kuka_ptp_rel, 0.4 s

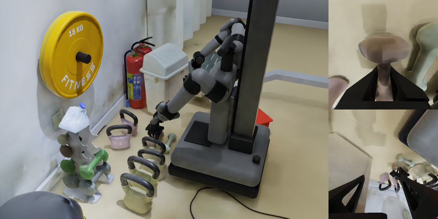R joints -95 76 -118 -113 -101 -31 2, 268 -282 272, 23 13 -96, -49 87 0, 89. L joints -34 -1 -76 -62 -13 56 -45, 388 -31 35, -2 4 -100, -100 0 2, 27. Camera -276 1480 1393, 31 -77 -56, -93 -37 0

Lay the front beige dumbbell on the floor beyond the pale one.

R: GRIP(90.0)
L: PTP_REL {A1 -0.24, A2 1.41, A3 0.09, A4 0.09, A5 0.35, A6 0.16, A7 -0.11}
L: GRIP(65.4)
